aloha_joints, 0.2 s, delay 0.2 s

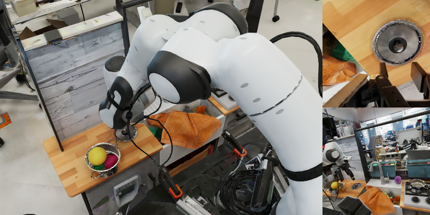R joints 28 52 -16 -104 7 163 44, 654 124 101, 18 -11 -98, 51 86 0, 38. Camera -83 422 992, 59 -36 -72, -52 -85 0
[0.496, 0.907, -0.279, -1.820, 0.122, 2.847, 0.760, 0.43]

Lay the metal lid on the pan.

[0.500, 0.951, -0.280, -1.750, 0.129, 2.824, 0.762, 0.43]
